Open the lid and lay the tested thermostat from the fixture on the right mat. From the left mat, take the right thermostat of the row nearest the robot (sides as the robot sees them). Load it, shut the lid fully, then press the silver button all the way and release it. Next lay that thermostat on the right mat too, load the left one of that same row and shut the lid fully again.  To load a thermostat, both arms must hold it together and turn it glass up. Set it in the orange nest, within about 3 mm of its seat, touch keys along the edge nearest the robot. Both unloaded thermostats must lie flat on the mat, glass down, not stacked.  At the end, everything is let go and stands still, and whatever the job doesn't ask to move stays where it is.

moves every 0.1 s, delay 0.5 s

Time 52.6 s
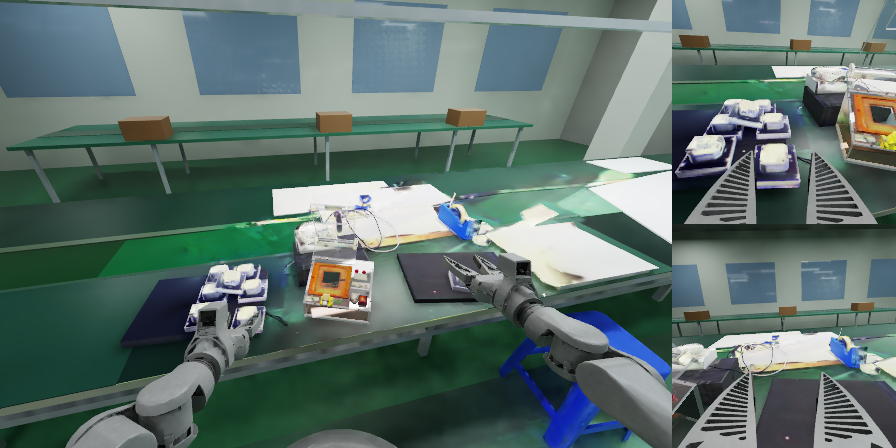C530 R589621405485519597599505514084e601598236 L439646373496545589600497506072e403588223 E500530

L499505506
L499504505
L499503504
L499503503
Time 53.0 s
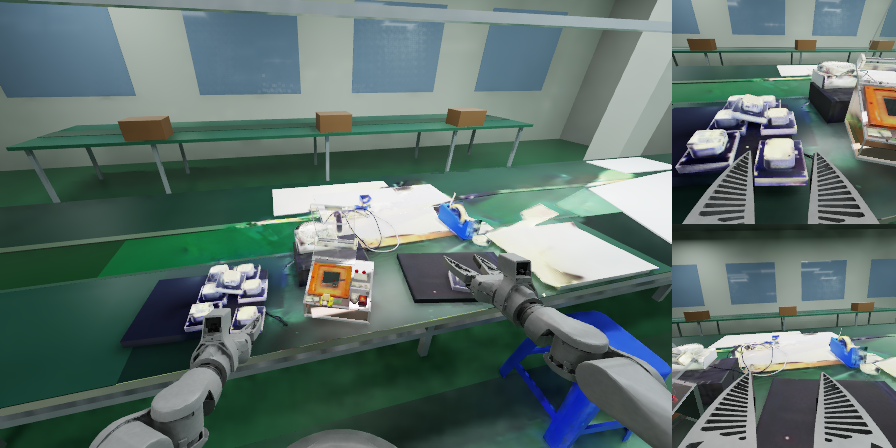C530 R589621405485519597599505514084e601598236 L438651375493544590600499509076e405591225 E500530

L499503503
L500504504
L500502503
L499499502
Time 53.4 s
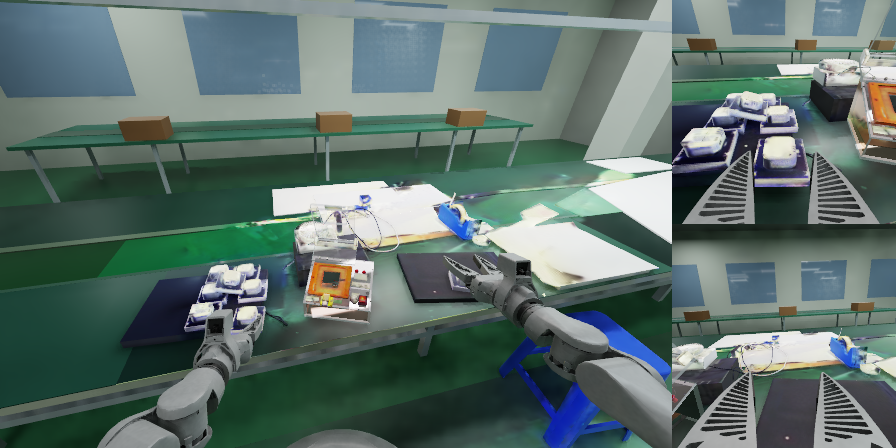C530 R589621405485519597599505514084e601598236 L437654377492544590600500509076e406592227 E500530

hold
hold
hold
hold
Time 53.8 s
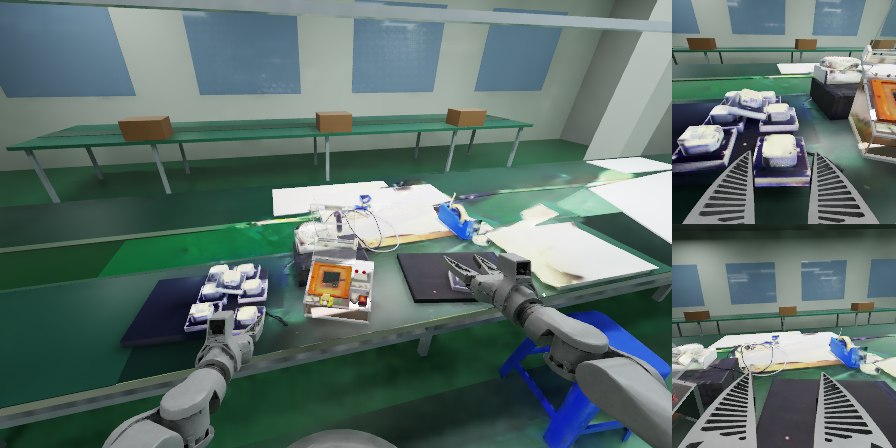C530 R589621405485519597599505514084e601598236 L437656378492544590600500509076e406593228 E500530

L497502509501499501500
L496506518
L496507521501498500500
L496505521
L498503515
L498501511
L500501505501500500494
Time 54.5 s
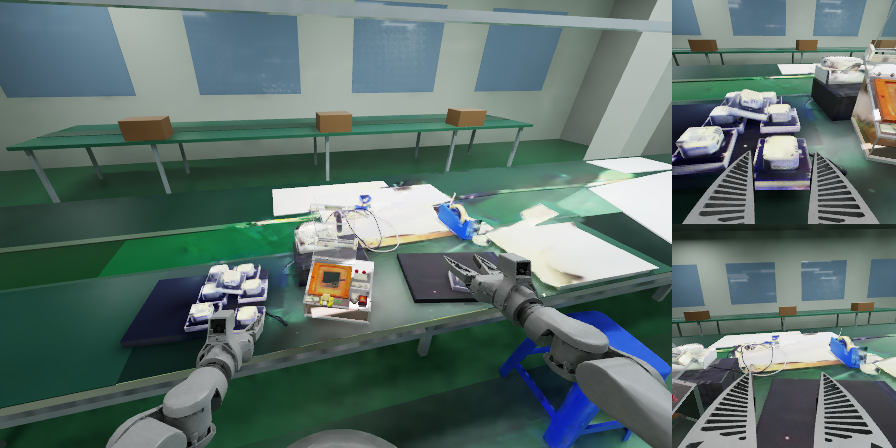C530 R589621405485519597599505514084e601598236 L436657380492543590600500509076e407594230 E500530

L501500502501500500494
L501500500500500500488
L501500500500500500488
L501500499500500500488
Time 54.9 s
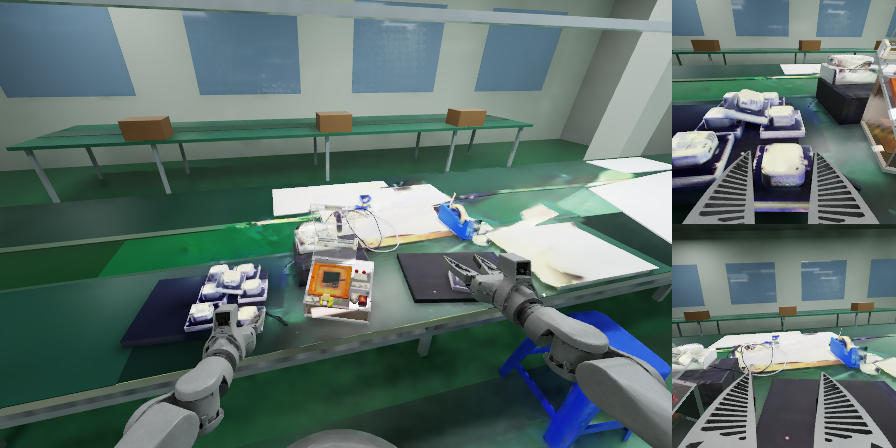C530 R589621405485519597599505514084e601598236 L435659387490542590599500511076e409596236 E500530

L501500499500500500488
L500500500500500500488
L500500500500500500494
L500500500500500500494
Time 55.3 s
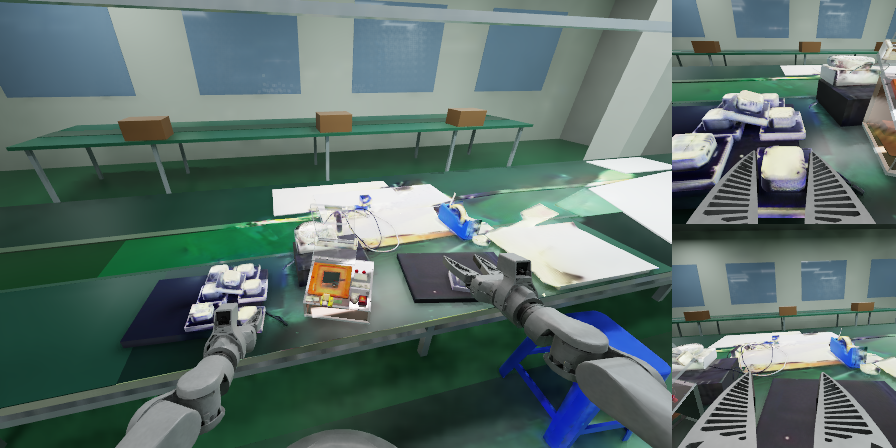C530 R589621405485519597599505514084e601598236 L435659388490542590599500511063e409596236 E500530

R494493494503498500500 L501485495500500500494
R488486488506496500500 L501471491500500500504
R490489490505496500500 L500477492
R486485486507495500500 L506477486499503498500
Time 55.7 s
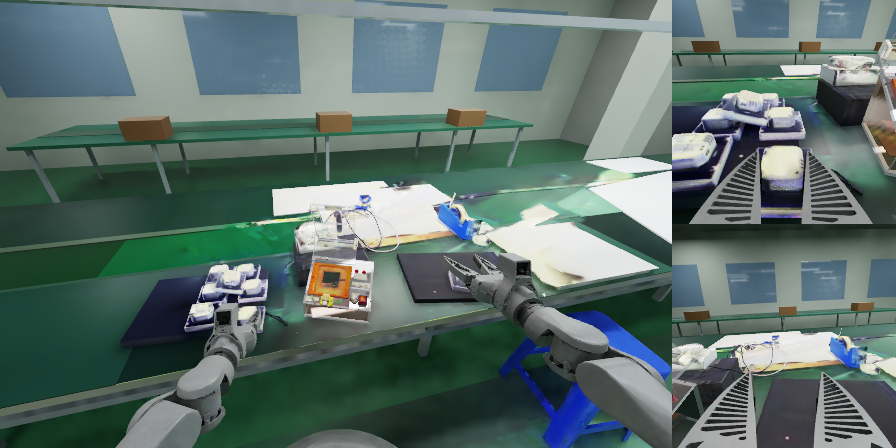C530 R589621405485519597599505514084e601598236 L435659388490542590599500511056e409596236 E500530

R481477480510493500500 L510467480498505496500
R480480479510493501500 L516467476498507495500
R483482482509494501500 L519476475497508495500
R486485483508495501500 L519480475496508494500
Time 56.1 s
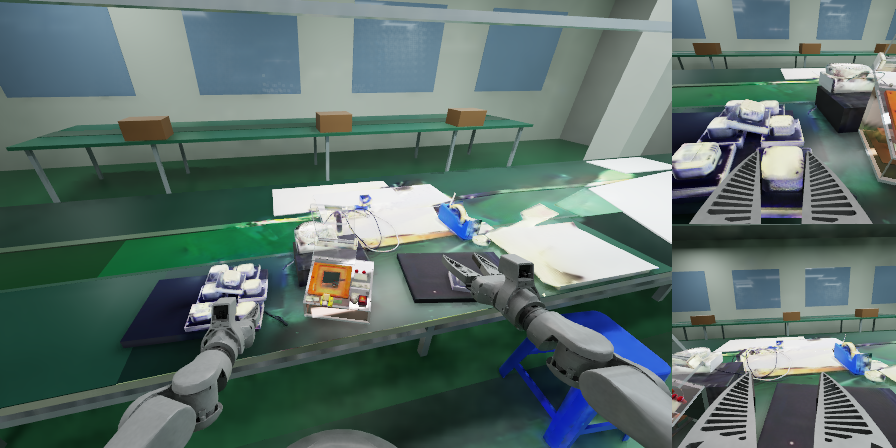C530 R586618403482514597598504518084e600598233 L435652387490541590599500511056e408595234 E500530

R491491489504497500500 L513487483497506496500
R491491490504497500500 L514487483498506497500
R487484487507495500500 L517481479497507495500
R486483484508494501500 L520477476497509494500
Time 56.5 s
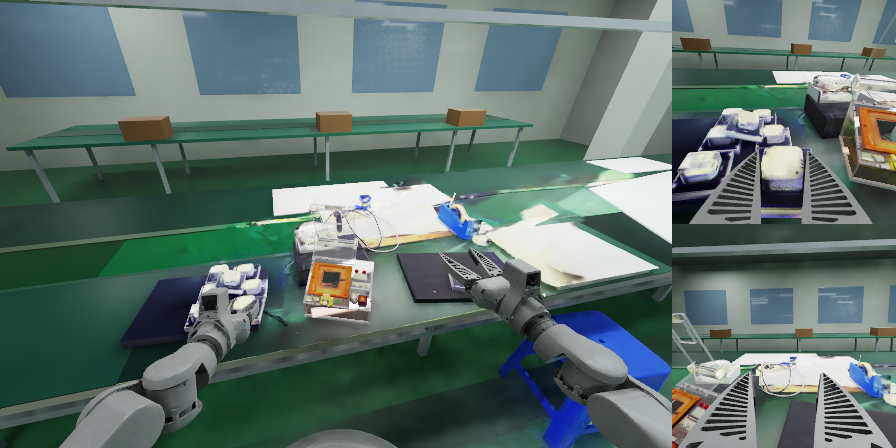C530 R579609396473501596596501527084e600598228 L439640380498544590600494504056e402589227 E500530

R491491490505497501500 L514486483498506496500
R491491490505497501500 L515488483497506497500
R485486486507495501500 L518480480497508495500
R483485483507494501500 L521476477497509494500
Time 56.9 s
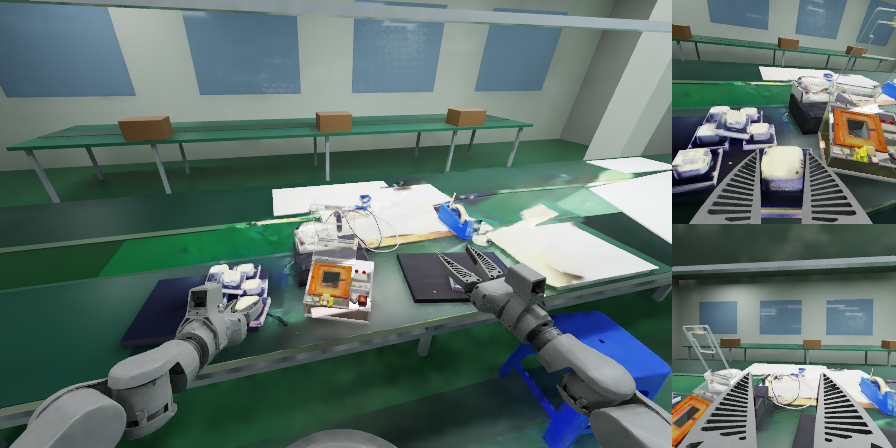C530 R574604391467493594595499533084e598598225 L445633373509547588599488496056e398584222 E500530

R488491489504497501500 L514487483498505496500
R489491489505497502505 L515486484498505496500
R485486485507495502505 L518479481497507495500e493487494
R485483484508495502500 L521475480497508494500e492486495
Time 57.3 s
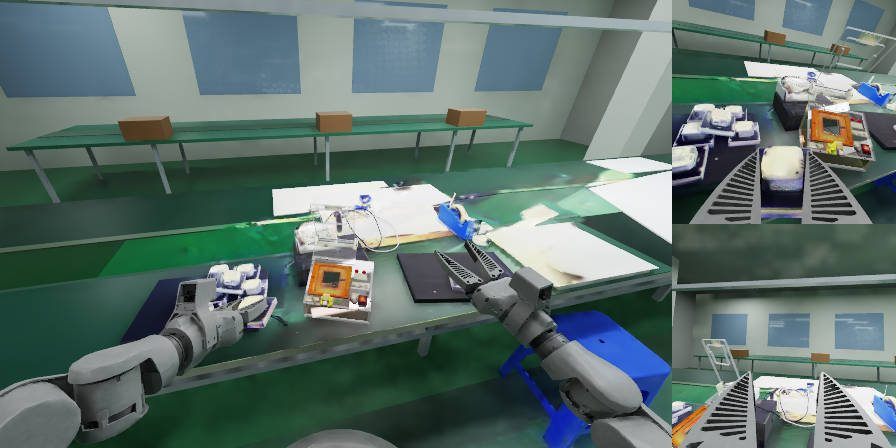C530 R571598386462484591592497538084e597598224 L450625366521549585597481487056e396579217 E500530

R490486490505497502500 L515485486498506496500
R490486490505497503500 L515484487498505497500
R486482486507495504500e489505501 L520477484498506495500
R485481484508495505500 L522472484498507494500
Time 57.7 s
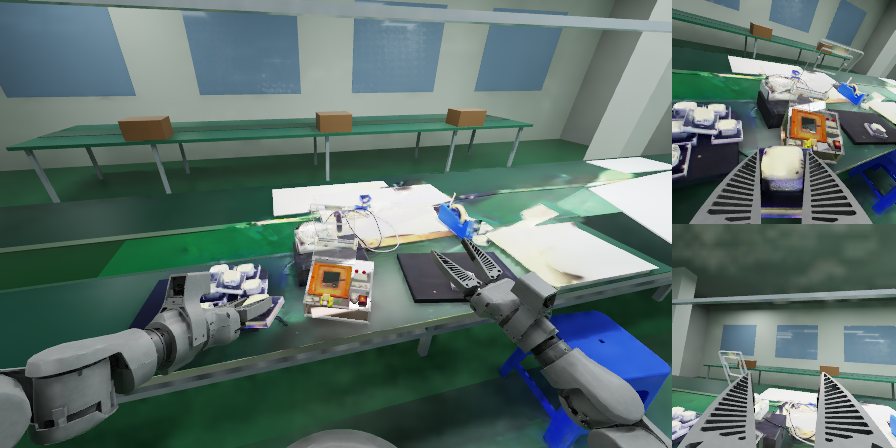C530 R566593380457476587590494543087e595599223 L456617359531550581594473480056e394574213 E500530

R492486491505498504500 L514482490499505496500
R491486490505497503500 L514482492499504497500
R488481486507496504500 L520475489499505495500
R487479484508496505500 L522470489499506495500
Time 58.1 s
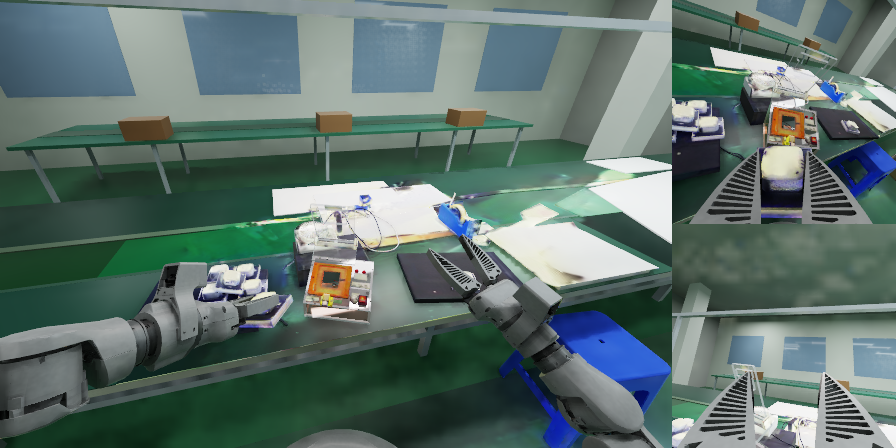C530 R561588374453467582588492548088e593600223 L463609353541550576590466474056e391571212 E500530

R491486490505497504500 L514480493499504497500
R492486490505497504505 L514480494499504497500
R489482486506496506505 L520474492499504496500
R487480484507496506500 L521470493499504495500
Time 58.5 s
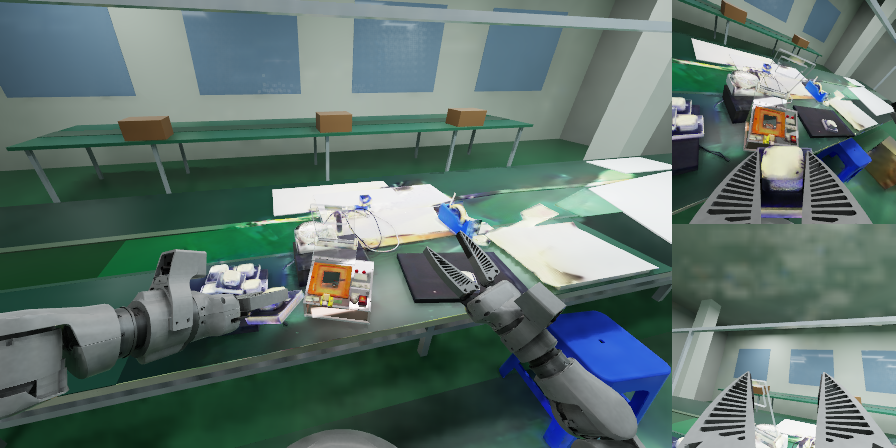C530 R556582369450459576585492551088e589602223 L470601348550549572586459469056e390568213 E500530

R492486490505498504500 L515479496500503497500
R493486490505498505500 L514479498500503497500
R490482486506496506500 L520473495499504495500
R489480484507496507500 L522469496499503495500
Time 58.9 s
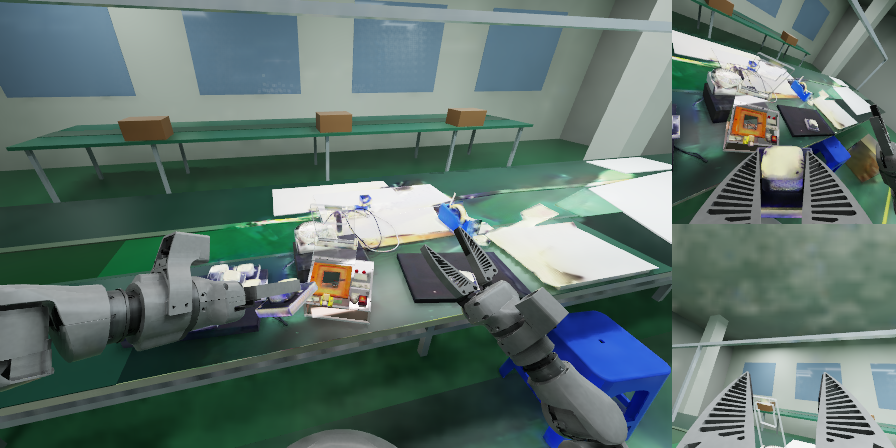C530 R552576363449450570583492555090e587603224 L477592344557547567581453465056e387565217 E500530

R493486490505498505500 L513479499500502497500
R493486490504498505505 L515478499500502497500
R491482486506496506505 L520472497499503495500
R488479483507496507500 L522469497499503495500
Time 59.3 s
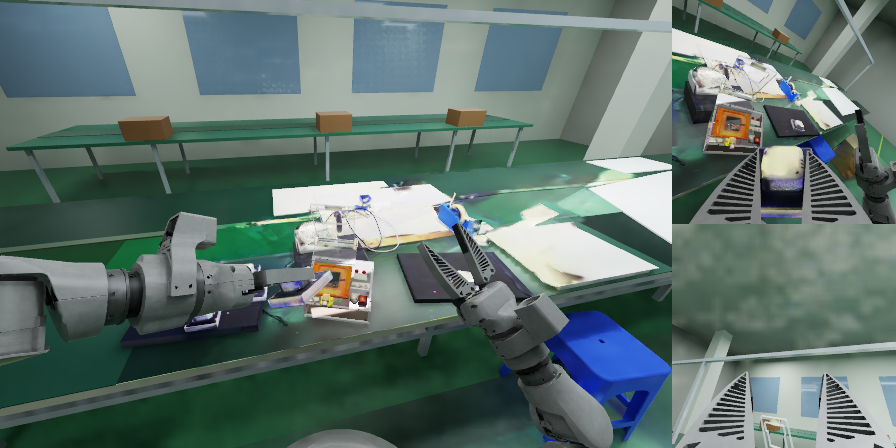C530 R549570358450441564581493558091e583604224 L484583342563545563576447462056e384561222 E500530

R493486491505498505500 L515480498500502497500
R493485490505497505500 L515480498500502497500
R491482486506496506500 L521474495499503495500
R489480483506496507500 L524470496499504495500
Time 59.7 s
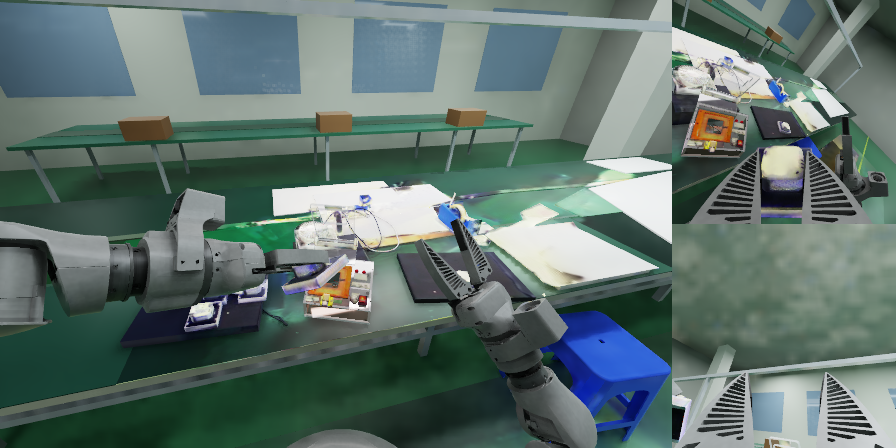C530 R545565352452434557579495561094e580605225 L491573341568542561571442460056e381556227 E500530

R493484489505498505500 L516480497499503497500
R494484489505498505506 L515479498500502497500
R492482486506497507506 L520473497499503495500
R489479483507496507500e481503504 L523469496499503495500
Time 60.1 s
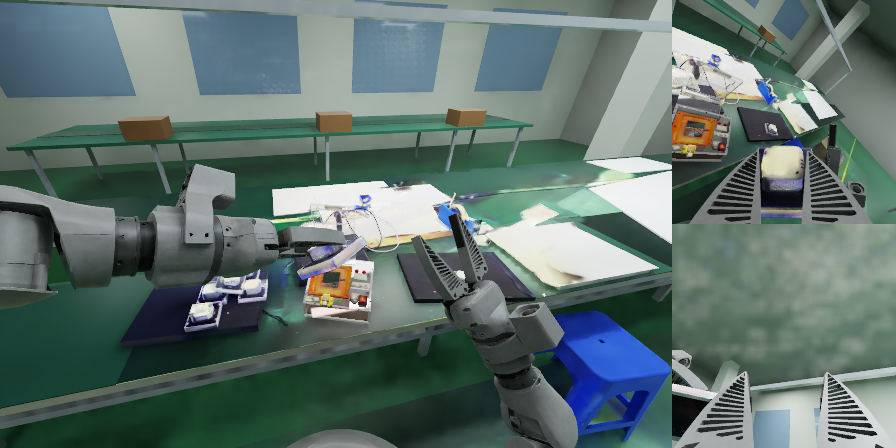C530 R542559347454426550577495564095e577606226 L498564340572538558566437459056e379551233 E500530

R493485489505497505500e485502503 L514479499500502497500e500491514
R495486491504497505500 L515479498500502497500e500491514
R492484488505497506500 L519469497500503495500
R491481485506497506500 L521468497500503495500
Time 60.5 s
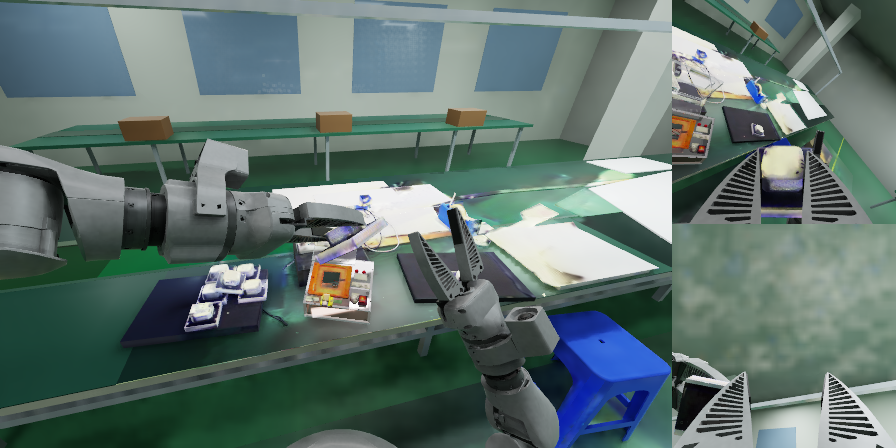C530 R538554341458420543575496566098e573607227 L506555339576535554561433458056e378544239 E500530

R495486490504498505500 L514480499500502497500
R497488492504498504505 L511483499500501498500
R496488492504498504505 L512482498499501497500e502487510
R496489492503498503500 L512483499499501497500e502489510
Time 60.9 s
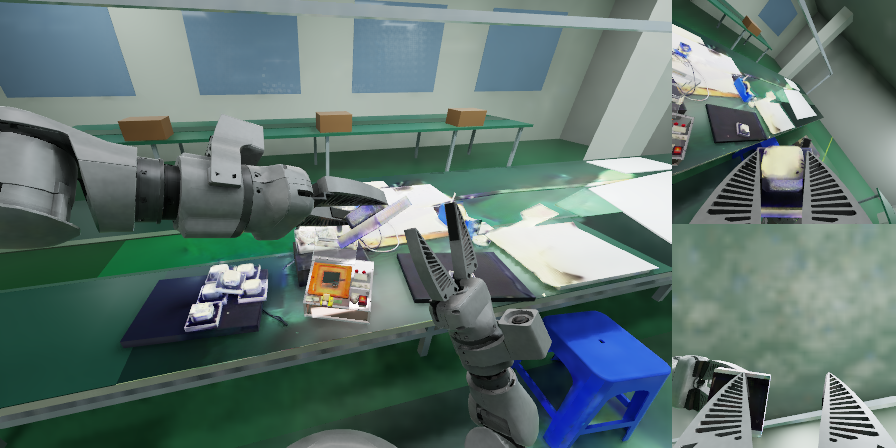C530 R535549336462415536572497569099e568607228 L513546337580532551555428457056e378537245 E500530

R497490493503498503500 L510478498502502497500
R497492495503498503500 L508483498
R497493496502499502500 L506490500
R498495497501499502500 L504492500500500499500
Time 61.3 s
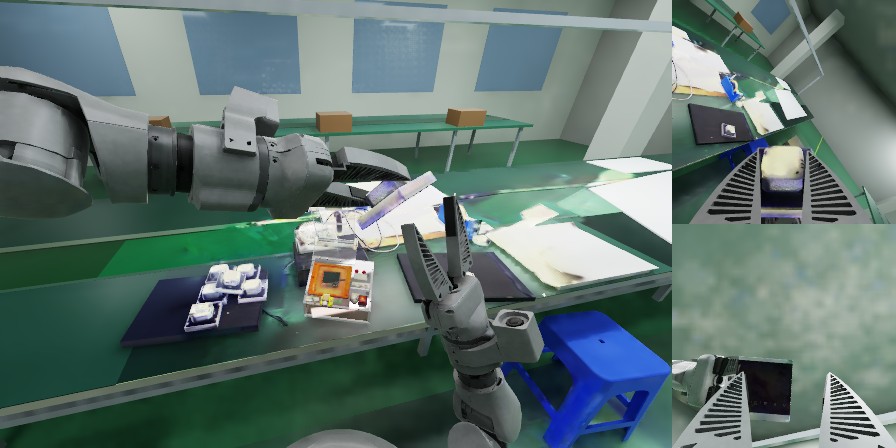C530 R532544332466411530570497571102e564608229 L519538336583529548550425457056e378528249 E500530

R498495496 L504488498
R498495496502499502500 L505492498500501499500
R498495497 L504490498
R499495498 L504488498502501499500
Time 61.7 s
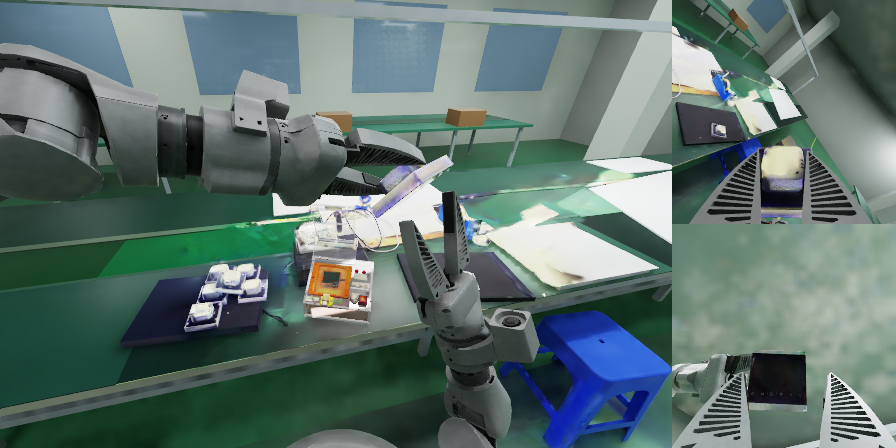C530 R531541330468409526569497572103e563608229 L523533336585526546547423457056e379524251 E500530

R499495498501499502500 L504492498
R499496498 L503492498501500499500
R499497499 L501494499e499508505
R500498499 L501498499e499509504
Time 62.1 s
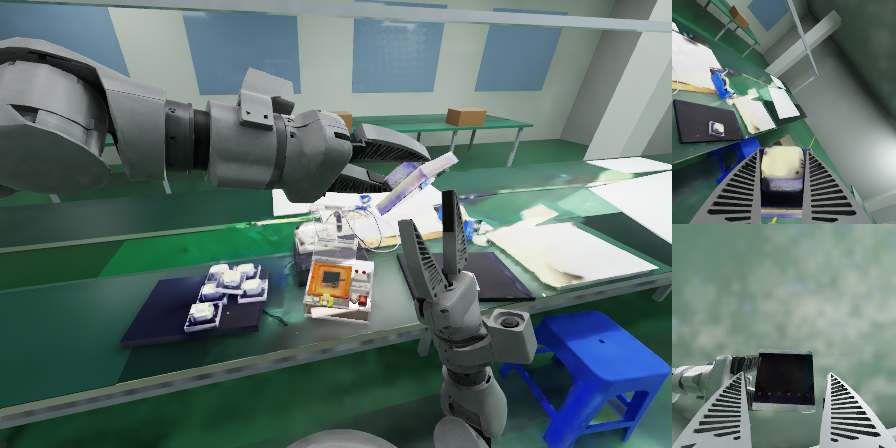C530 R530540328469408525569497573103e562608229 L525532336585526545546422457056e379522253 E500530

R500498499 L502496498
L501497498
L500498499
hold
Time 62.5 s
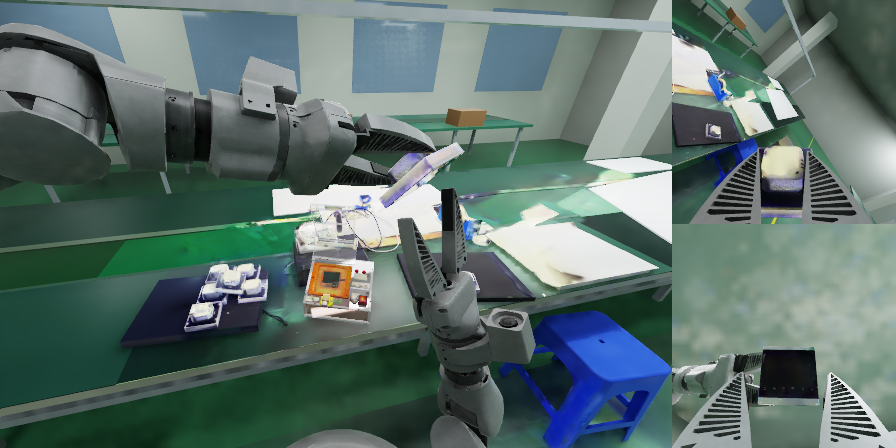C530 R530540328470408524568497573103e561608230 L525530336586525545546422456056e379522254 E500530

hold
hold
R497480504501500501500
R495461508502499503500
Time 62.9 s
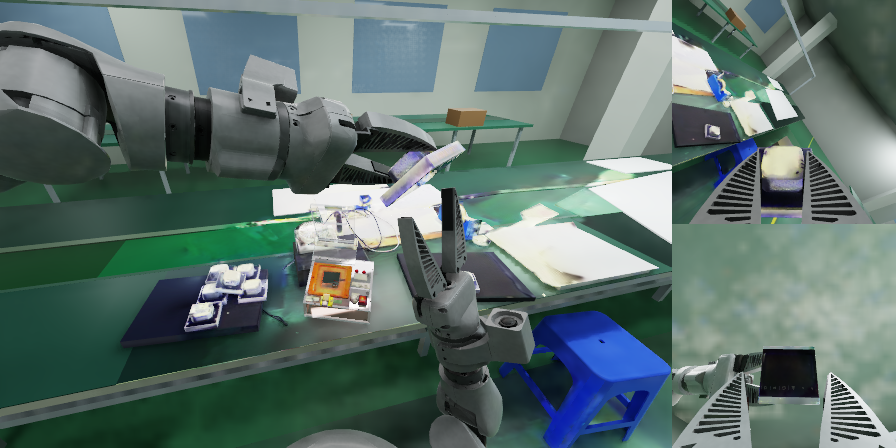C530 R530539328471407524568497573103e561608230 L526529336586524545545422456056e379523256 E500530

R497471506502499503500
R499490502
hold
hold
hold
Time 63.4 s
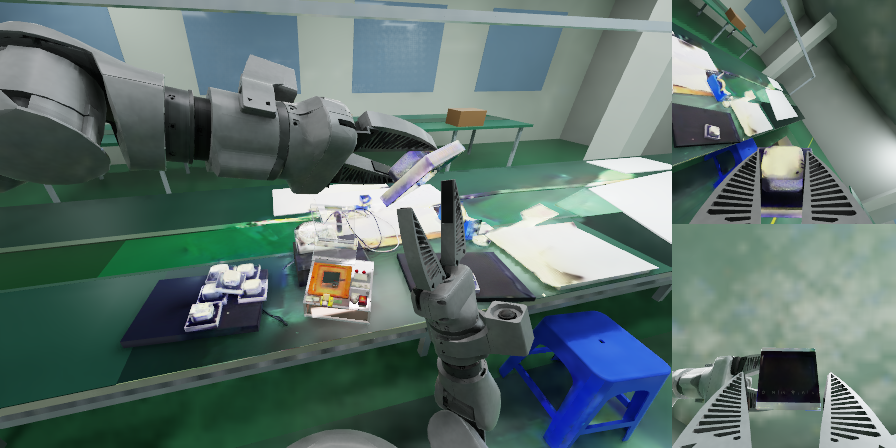C530 R529534329472407523568497573103e561608231 L526529336586524545545422456056e379524256 E500530

hold
R500500500500500500494
R500500500500500500494
R500500500500500500488
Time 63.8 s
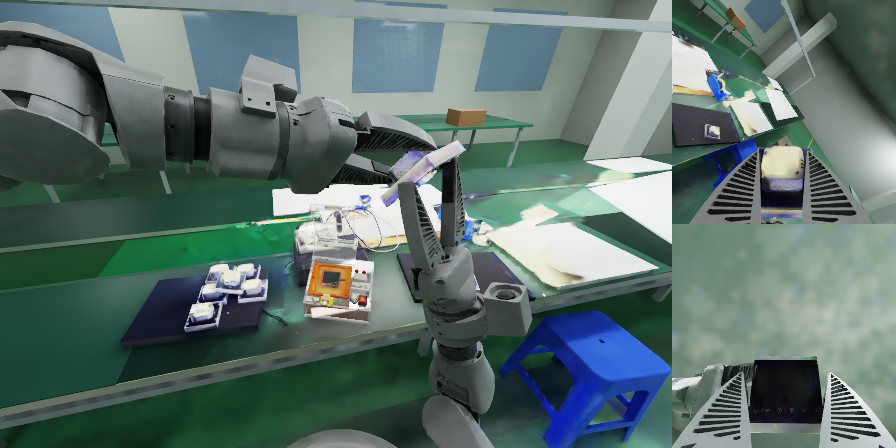C530 R529529329474406521568498573103e559608233 L526529336586524545545422456056e379524256 E500530

R500500500500500500488
R500500500500500500488
R500500500500500500488
R500500500500500500494
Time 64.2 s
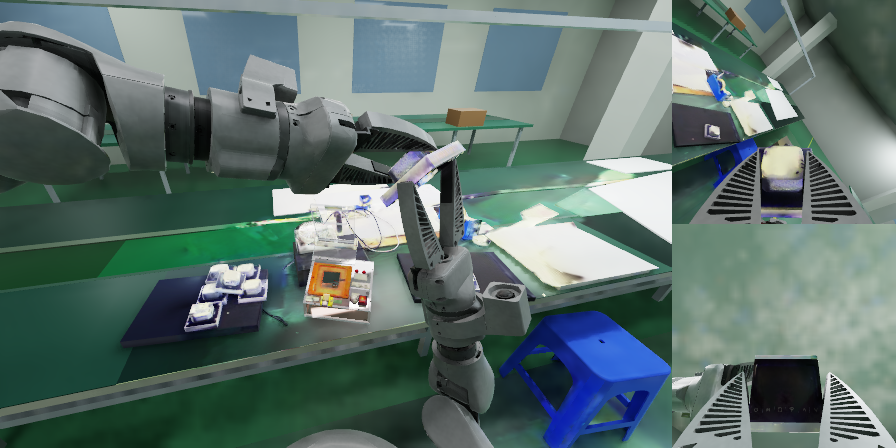C530 R529529330474406521568498573099e559608233 L526529336586524545545422456056e379524256 E500530

R500500500500500500494
R498511504497499494494 L498512504497499494500
R496521508494497489504 L496523508494498489500
R496529510493496486500 L496533509490497485500
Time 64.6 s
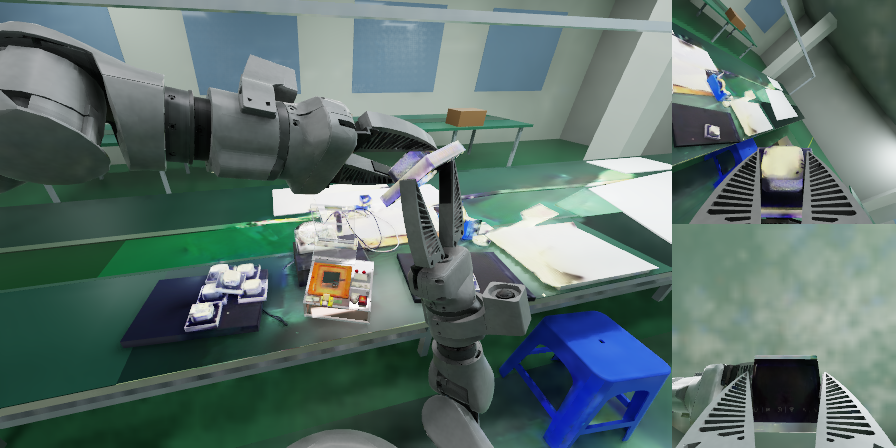C530 R529529330474406521568498573090e559608233 L526529336586524545545422456056e379524256 E500530

R495531510492496485500 L495535509490496484500e508575487
R496523506494497489500 L496526506492497488500e508554487
R497523506494497489500 L497526506492498488500
R496528509493497486500 L496531508491497486500
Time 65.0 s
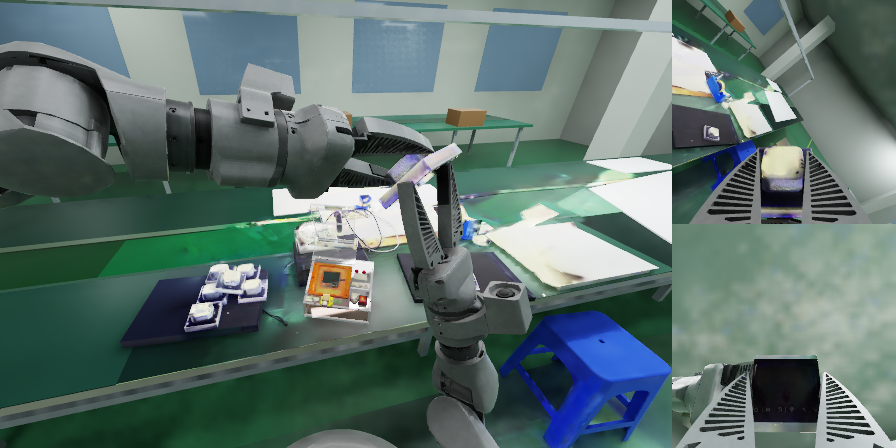C530 R528532331469408523567496574090e562608232 L525531337586521546542420457056e379532256 E500530

R496523506494497489500 L496526506492497489500
R496523506494497489500 L496526506493497489500
R495528509493497486500 L496531508492497487500
R495523507494497489500 L496525507493498490500
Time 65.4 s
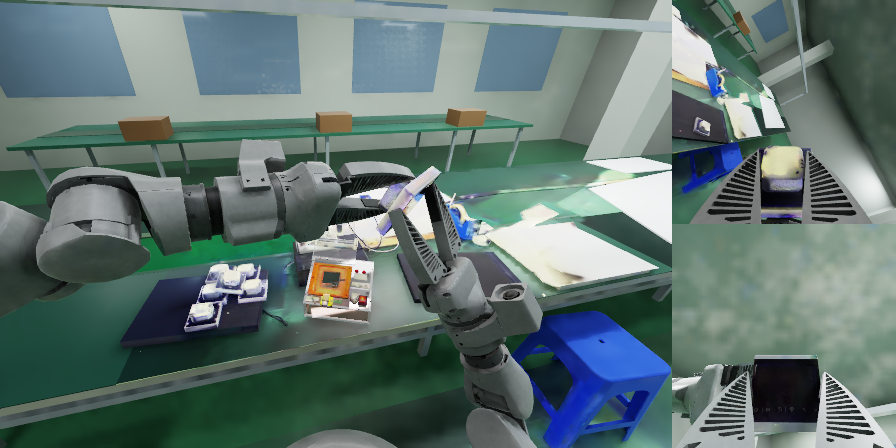C530 R527542335452417530562492578090e574607230 L523543341587510548528410468056e381556252 E500530

R496523506494497489500 L496525507493498489500
R495527509493497486500 L496530508492497486500
R495521506494497489500 L496524506494497490500
R495521506494497488500 L497524507494497489500
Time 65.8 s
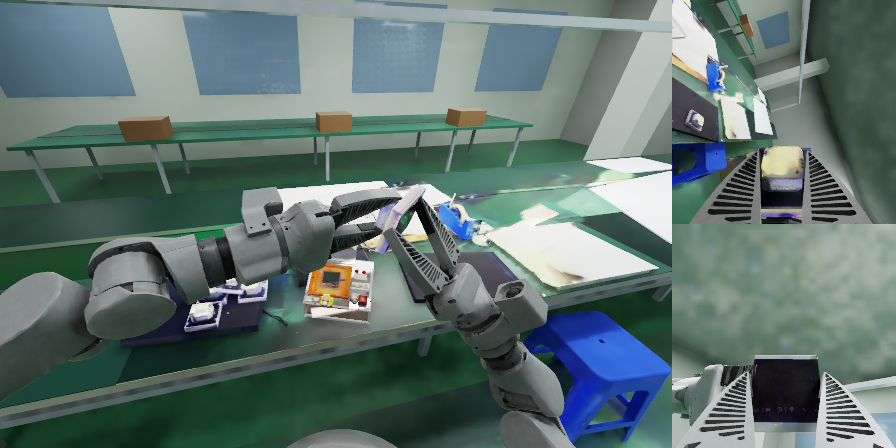C530 R525552339438429535557490581090e583605229 L522554345586500552514404477056e385567245 E500530

R495527510492497485500 L496529510492497485500
R496519506494497490500 L497521507494498490500
R496518506494497489500 L497520507495498490500
R494523510493497485500 L496526510493497486500
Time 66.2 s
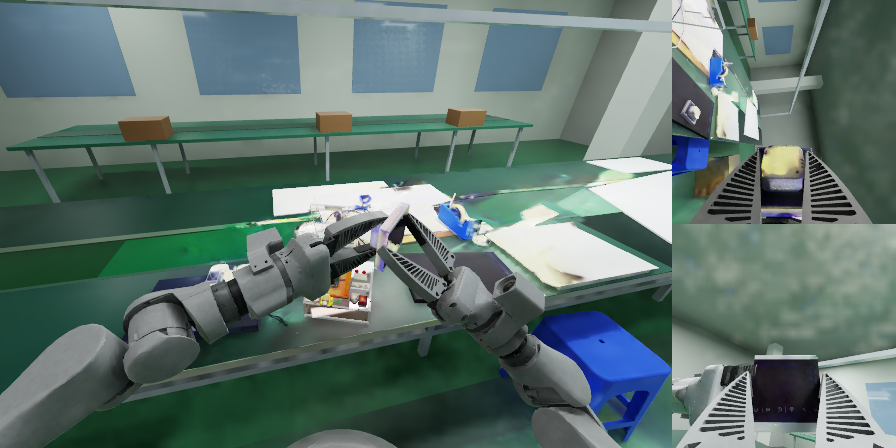C530 R523561343426444538552488585090e593601229 L520564348583491555498401487055e389575240 E500530

R493527513491497482500e525483511 L496529513491497484500
R493525514491497482500 L496527514491498483500
R493522514492497483500 L496525514491498483500
R493521514492497482500 L496523514491498483500
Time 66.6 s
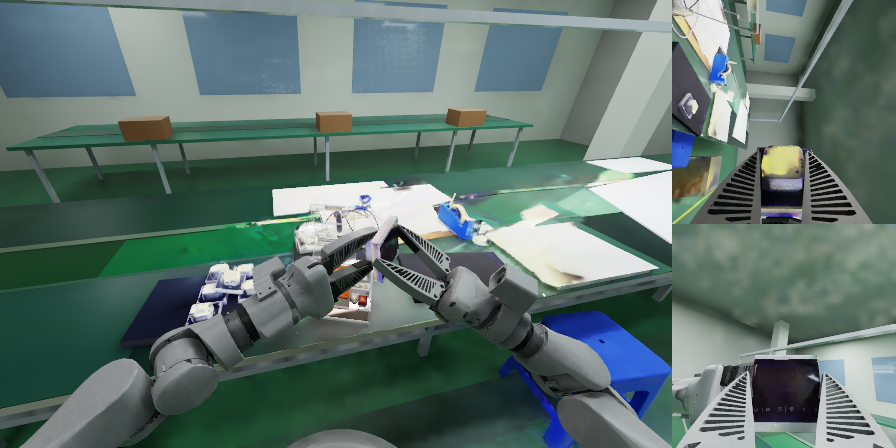C530 R522570347417460539547489587090e602597231 L519574352579483559482402496055e394583238 E500530

R493518515492497482500 L497520515491498482500
R493517515492497482500 L497518515492498482500
R493515515492498482500 L496517516492498483500
R493514516492498482500 L497515516492499483500
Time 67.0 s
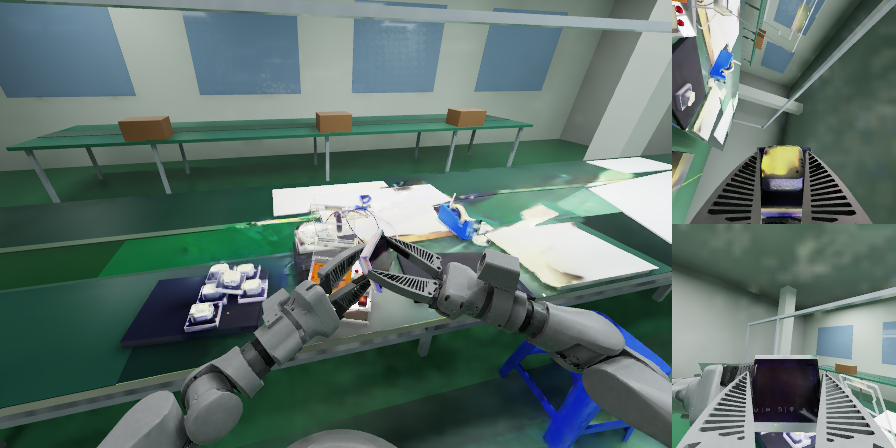C530 R519581353409486540541490591089e611590236 L517586357571474565460409507055e402591238 E500530

R493513516492498483500 L497514516492499482500
R493510517492498483500 L497512516492499482500
R493509517492498482500 L497510517492498482500
R493507517493498482500 L497509517493498482500
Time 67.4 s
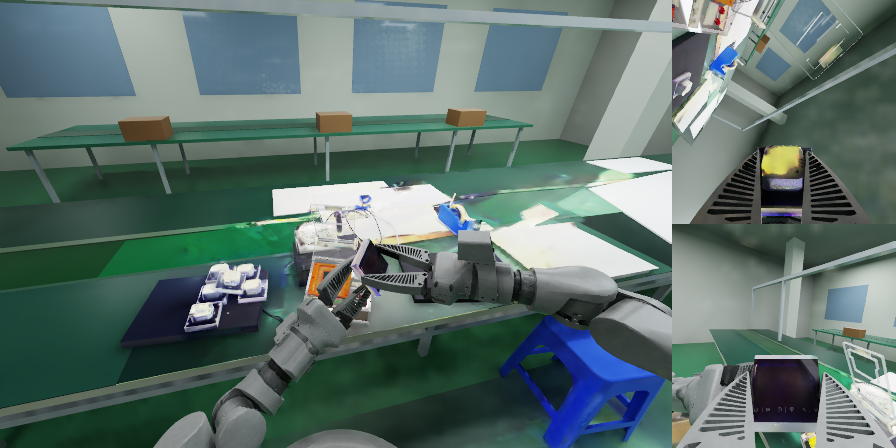C530 R517590360408514537536492593089e619582247 L516596363562467571439423517055e411597241 E500530

R492506517493498483500 L497508516493498481500
R492505516493498485500 L497506515494498483500
R494499511496498491500 L497500511497499488500
R495498508497499493500 L497499509497499490500
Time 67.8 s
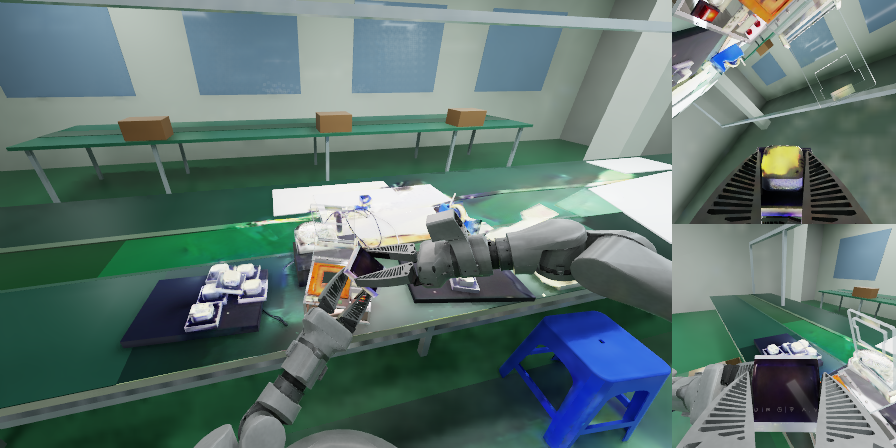C530 R514599367415542531533497594089e621575264 L515605369552463577422443526055e420602246 E500530

R495504507496499492500 L498503508496499491500
R495504507496499493500 L498503508497499492500
R496501506497499494500 L498501507498500493500
R497499503498499497500 L499499504499500495500e513503496
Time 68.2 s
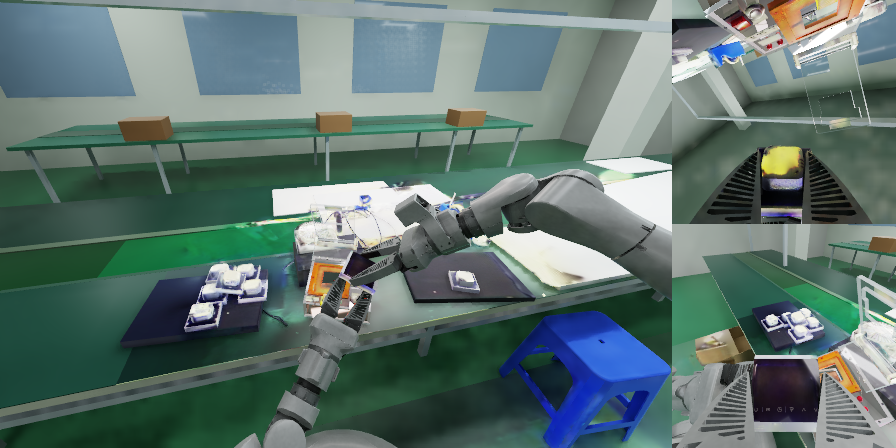C530 R512604373426563524530499595089e614571284 L514611374541461582411465529055e429605252 E500530

R497499502498499497500 L499499503499499496500e513504492
R498504500497499497500 L500503501498499495500
R497503500498499497500 L499502502498500496500
R497502502498500496500 L499501503498500496500
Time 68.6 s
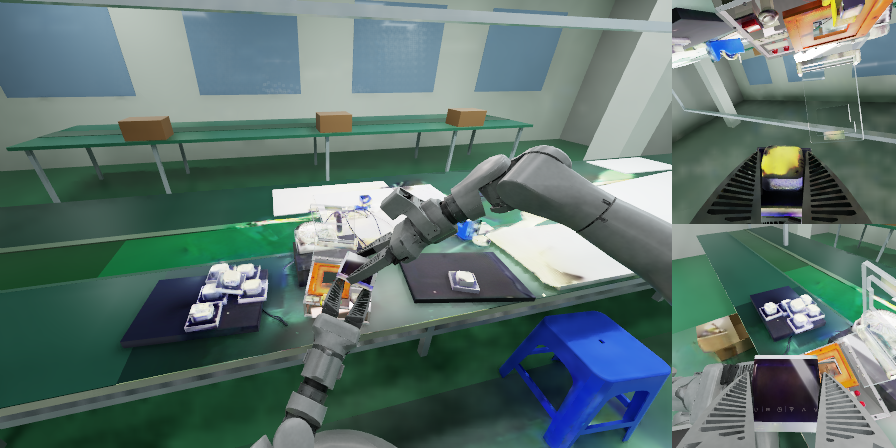C530 R511607376433572520530501595089e609568294 L514613377536461585407477529055e434606255 E500530

R497502502498500496500 L499501503498500496500
R498500501 L499500503499500497500e511502495
L499498501e510502494
R499501496e502495501
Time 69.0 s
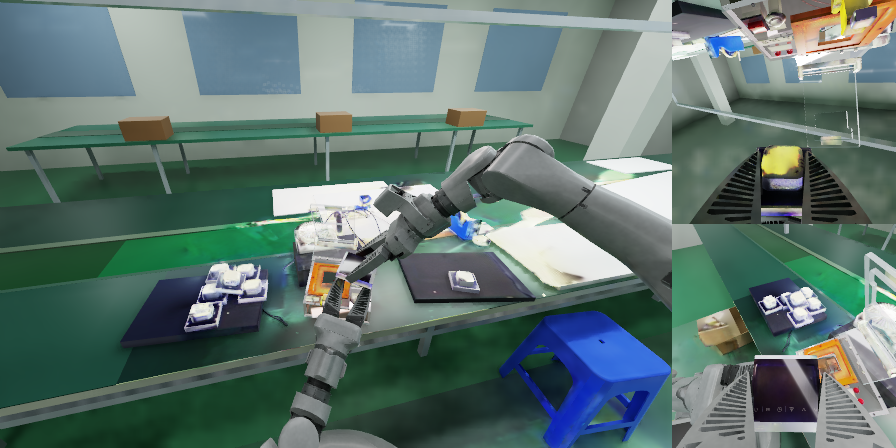C530 R511608378437576517529502596089e605565299 L513614379534461586406483529055e439607254 E500530

R499501496e502495501
R499499498
R498500498
R498500498
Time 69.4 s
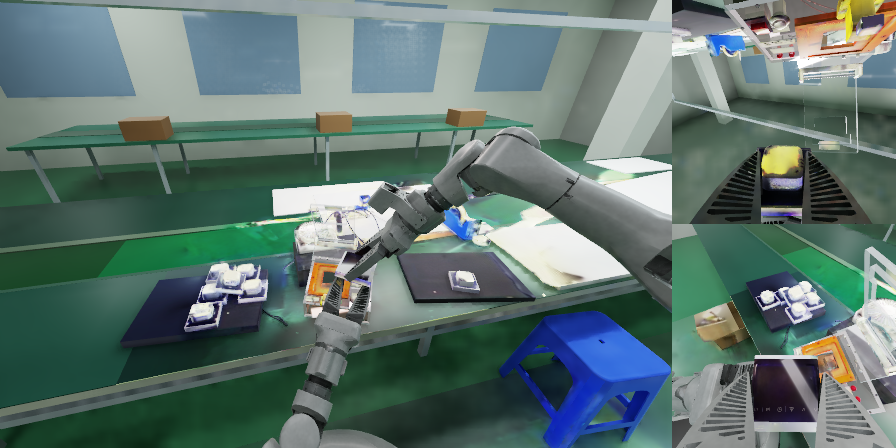C530 R510608379440578517530502595089e603563302 L513614380532461586405487530055e441607254 E500530

R499500498
R499500498
R499500498
hold
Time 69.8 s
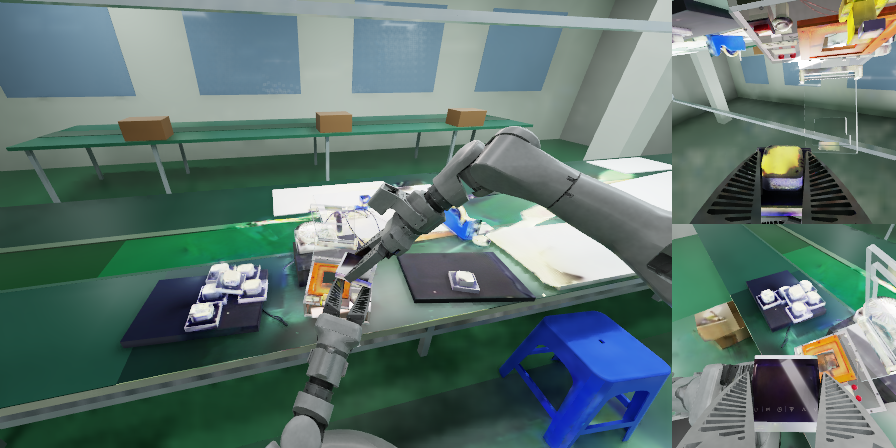C530 R510608379441579517530502595089e604562302 L513614380532461587405488530055e442607253 E500530

R500501498499499500490 L500500500500500500532
L500500500500500500532
R500498501 L501501500500500500519
R500498501
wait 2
